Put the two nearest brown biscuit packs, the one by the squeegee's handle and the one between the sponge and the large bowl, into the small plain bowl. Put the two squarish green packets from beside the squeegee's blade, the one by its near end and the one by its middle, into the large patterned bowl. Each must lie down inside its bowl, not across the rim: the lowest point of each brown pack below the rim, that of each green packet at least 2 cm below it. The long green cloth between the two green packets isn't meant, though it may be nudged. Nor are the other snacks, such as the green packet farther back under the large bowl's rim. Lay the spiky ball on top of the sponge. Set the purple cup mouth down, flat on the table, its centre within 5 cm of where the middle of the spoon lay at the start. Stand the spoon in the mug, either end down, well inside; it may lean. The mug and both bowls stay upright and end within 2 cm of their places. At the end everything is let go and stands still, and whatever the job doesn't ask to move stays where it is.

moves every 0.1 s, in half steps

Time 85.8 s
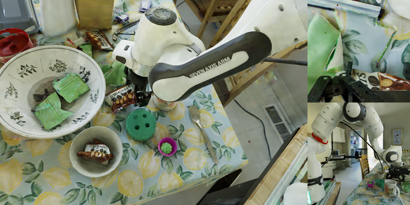C561 R515678345490599493541498409075e604540309

R564434501510504480490
R553418489508504487490
R527406459507512493490
R507398434504520495490
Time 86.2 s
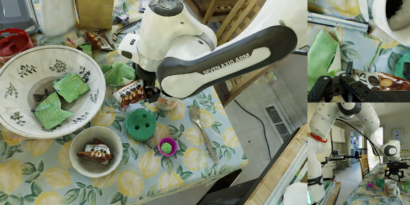C561 R521668344496600497539499408075e607532303

R486414412502526496490
R474434401500530497490
R468454400500530500490
R478474427500524500490
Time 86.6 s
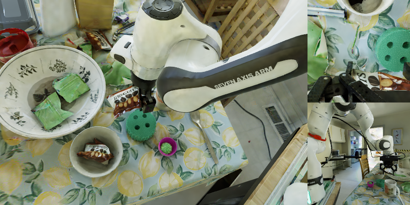C561 R517658331497600499530500404075e608526294

R476486431497526500490
R473490431497530500490
R467492426497532500490
R460492413498534501490
